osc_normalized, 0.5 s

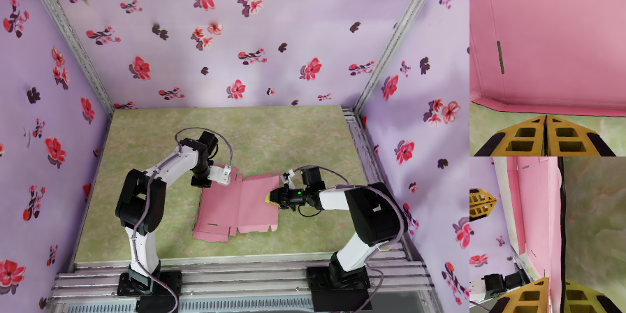R 266 -98 57, 13 88 -46, -7 -46 -89, 2. L 334 127 72, 5 -11 -99, -99 15 -7, 0. Camera -150 43 986, 55 -2 -84, -3 -100 1

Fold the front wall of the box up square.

[0.000, 0.000, 0.000, 0.000, 0.000, 0.000, 1.00, -0.004, -0.005, -0.125, -0.003, 0.010, -0.004, 1.00]
